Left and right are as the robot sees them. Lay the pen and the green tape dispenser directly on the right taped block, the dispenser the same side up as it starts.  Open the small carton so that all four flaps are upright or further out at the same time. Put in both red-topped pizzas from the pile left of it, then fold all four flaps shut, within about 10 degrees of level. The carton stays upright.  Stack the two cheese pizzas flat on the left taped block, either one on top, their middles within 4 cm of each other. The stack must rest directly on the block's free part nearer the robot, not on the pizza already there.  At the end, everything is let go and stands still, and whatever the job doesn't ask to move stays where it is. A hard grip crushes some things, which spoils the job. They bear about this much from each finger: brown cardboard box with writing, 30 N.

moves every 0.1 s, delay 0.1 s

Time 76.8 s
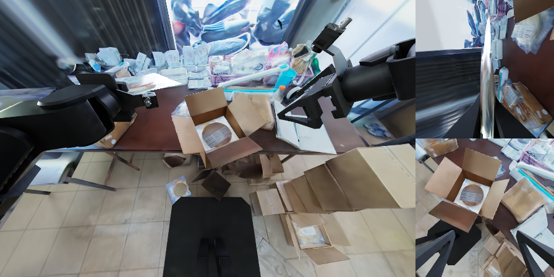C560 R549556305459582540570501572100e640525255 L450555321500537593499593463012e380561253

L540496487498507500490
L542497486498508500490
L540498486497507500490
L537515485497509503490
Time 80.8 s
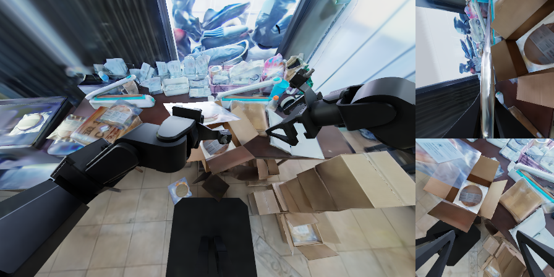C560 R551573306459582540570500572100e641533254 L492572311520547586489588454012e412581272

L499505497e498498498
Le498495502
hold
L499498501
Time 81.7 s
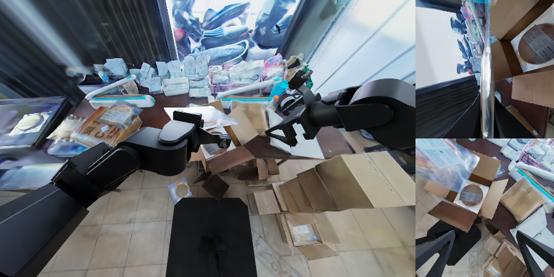C560 R551573306459582540570500572100e641533254 L492574310519549585488587452012e412582270

L501498500e498494503
hold
L500497501
L499497501
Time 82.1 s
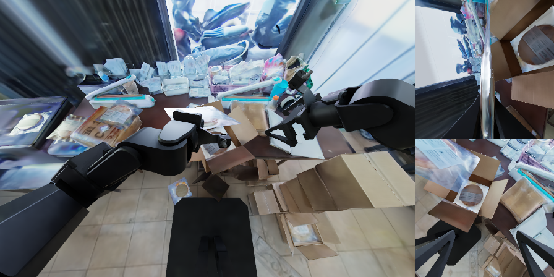C560 R551573306459582540570500572100e641533254 L493574310520550585489587452012e412582270

L499497501e498494502
L502498499e498494504
L501500498
L500497500
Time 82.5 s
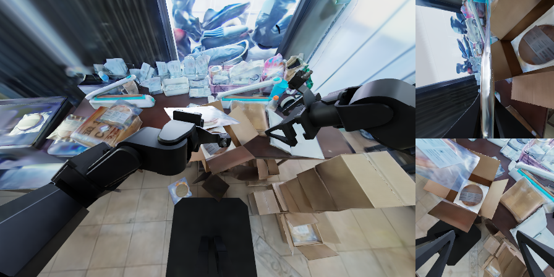C560 R551573306459582540570500572100e641533254 L492574310519549585488587452012e412582270

L500498500e498494502
L503500498e497493504
L501502498e496492504
hold
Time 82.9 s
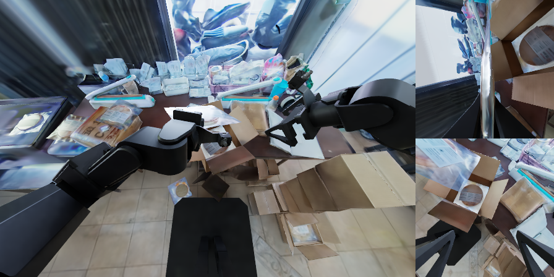C560 R551573306459582540570500572100e641533254 L493574310520549585490587452012e412583270

L498497501
L499497501
L499498501e497494502
Le496492504
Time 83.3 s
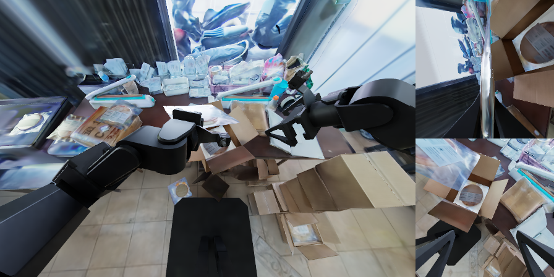C560 R551573306459582540570500572100e641533254 L492573311519549585490587453012e412583270

L501501498
L498497501
L499497501e497494503
L501500498e496492504
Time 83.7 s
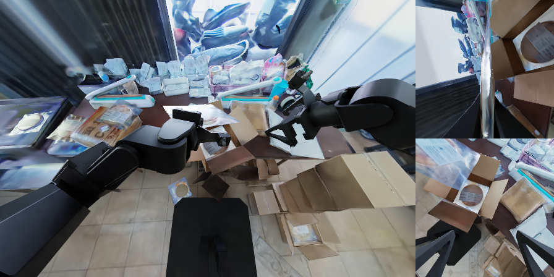C560 R551573306459582540570500572100e641533254 L492573311519548586490588453012e412583270

L501501498e496492504
Le497493504
Le497492504
L510508503496504502490
L520517506492508503490
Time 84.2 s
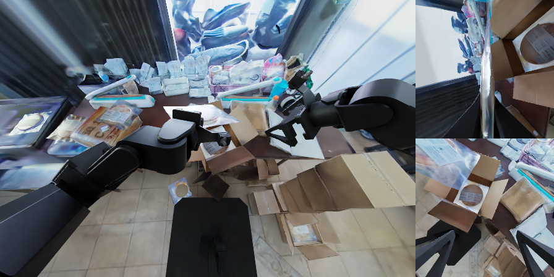C560 R551573306459582540570500572100e641533254 L493574311520550584488586451012e413582271

L524519509491509504490
L522510512494508503490
L518506511497506502490
L511503507498503501490
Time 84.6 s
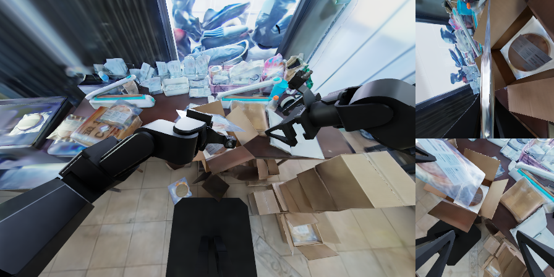C560 R551573306459582540570500572100e641533254 L500582313526560576478580444012e415582274

L511502504498503500490
L512500504498504500490
L512500505498504501490
L511499505499503501490
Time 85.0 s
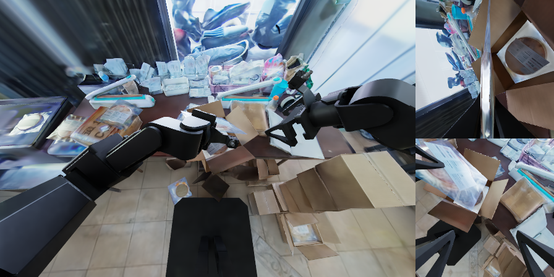C560 R551573306459582540570500572100e641533254 L503585314528564572474577442012e417581276

L511499505499503500490e504489513
L511500504498503500490e503488514
L508499505499503501490
L505499505
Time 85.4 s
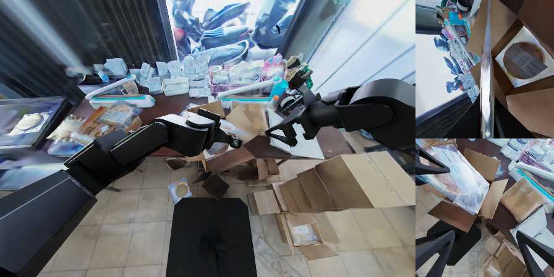C560 R551573306459582540570500572100e641533254 L506587315530566569471575440012e418579279

L504498503
L504496503
L504495502
L504495502
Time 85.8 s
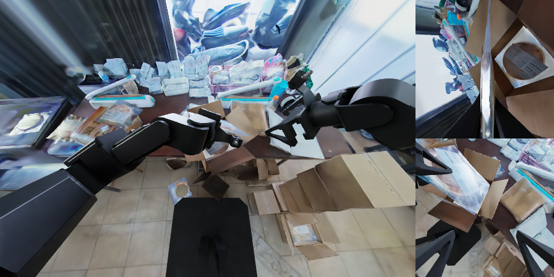C560 R551573306459582540570500572100e641533254 L506587315530567568471575440012e418579279

L504494502
L504495502
L504495502
L502497501
L501497501
L500498500
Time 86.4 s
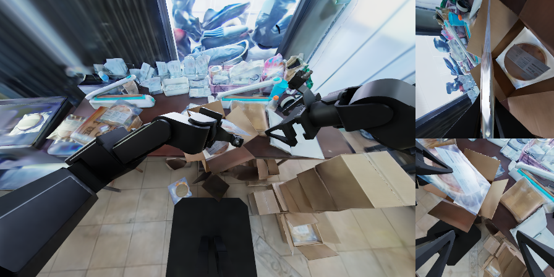C560 R551573306459582540570500572100e641533254 L507586316531566569471575441012e419578280

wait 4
L501513500495501503490
L502527501490501505490
L501534503492499504490
L499532503496499502490
L498522499497499502490
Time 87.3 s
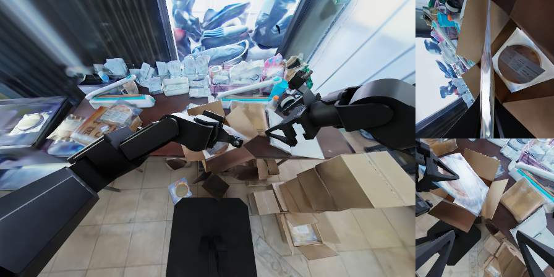C560 R551573306459582540570500572100e641533254 L508595318530571564467570437012e419579280

L496524494496499502490
L498524495
L496526495
L494520494497499501490
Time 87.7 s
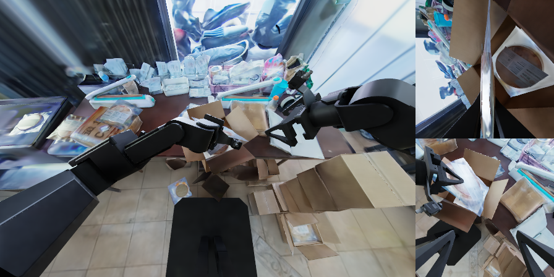C560 R551573306459582540570500572100e641533254 L509600318530572563467569436012e420580279

L493516495
L494515497
L494518495498498502490
L493518495498498502490
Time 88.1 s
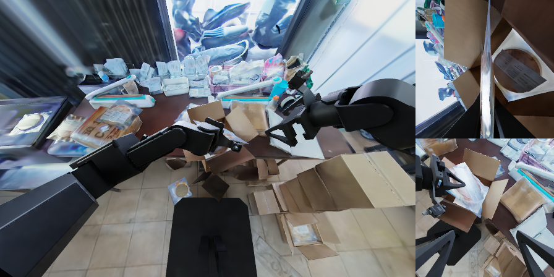C560 R551573306459582540570500572100e641533254 L509604318530572563467569436012e420582277

L494516495
L493516495
L493516495
L493514495
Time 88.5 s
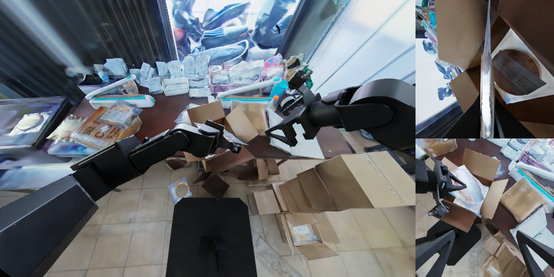C560 R551573306459582540570500572100e641533254 L510607317530572562468569436012e420582276

L492511495
L492508496
L492508496
L493508496
L493507496
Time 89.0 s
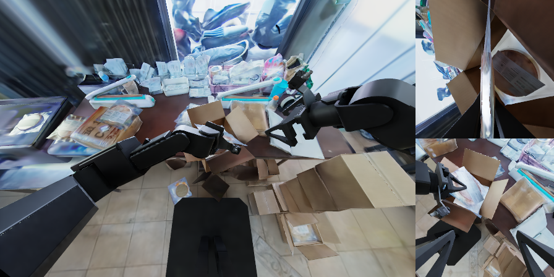C560 R551573306459582540570500572100e641533254 L510608317530573562467569435012e420583276

L493506497
L494504499
L495502499
L498501499
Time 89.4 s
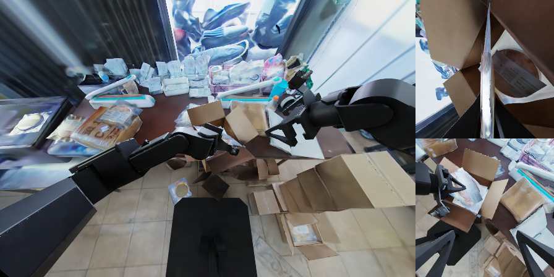C560 R551573306459582540570500572100e641533254 L508610316528573562467568434012e419583275

hold
hold
hold
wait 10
L500501501493500503540
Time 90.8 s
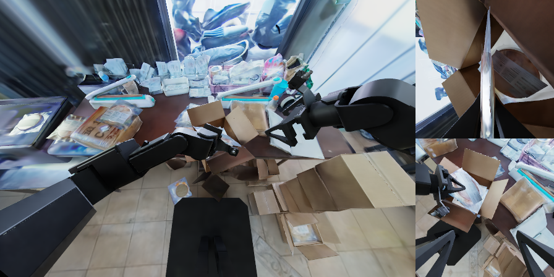C560 R551573306459582540570500572100e641533254 L508610316528574561467568434012e419583275

L501504502487500506540
L505501509486500507540
L511492514487500505539
L512493513489500505526
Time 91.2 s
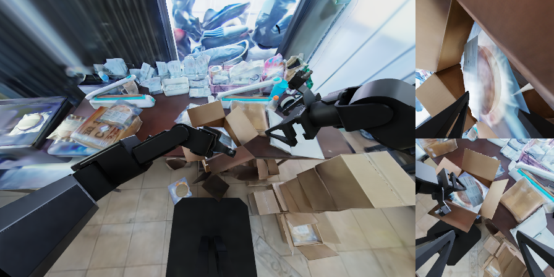C560 R551573306459582540570500572100e641533254 L505616314518589542460546420069e421581278

L508501508487500505511
L506506503486500506500e512475529
L506506502487500507500e512470533
L502503503488502508500
